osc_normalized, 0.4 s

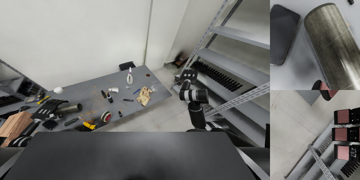R 626 -487 322, 76 15 -63, 16 -99 -4, 40, tips -23 92 160, -33 131 159, -39 153 137, -35 171 109. L 406 775 76, 42 -65 -63, -71 -67 22, 117, tips -34 -91 164, 53 -218 212, 49 -244 186, 47 -262 153. Base. Camera 113 -3 867, 61 -1 -79, 0 -100 1

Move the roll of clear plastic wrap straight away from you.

[0.000, 0.000, 0.000, 0.000, 0.000, 0.000, 0.34, 0.000, 0.000, 0.000, 0.000, 0.000, 0.000, 0.000, 0.000, 0.000, 0.000, 0.000, 0.000, 0.068, 0.037, -0.139, 0.005, -0.003, -0.001, -0.92, 0.000, 0.000, 0.000, 0.000, 0.000, 0.000, 0.000, 0.000, 0.000, 0.000, 0.000, 0.000, 0.002, 0.000, -0.002]
